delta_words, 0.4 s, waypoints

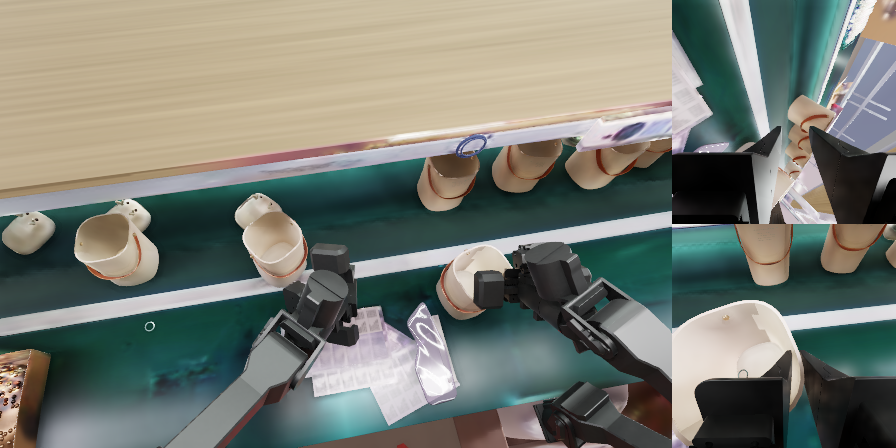R 323 673 255, -4 76 65, 100 0 6, 6. L 29 676 252, 41 55 73, -12 -76 64, 26. Camera 822, 0 88 47, 100 0 0

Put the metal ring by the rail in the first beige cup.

R right 2 down 3 near 2 tipaway 0 close 6 L right 0 open 1
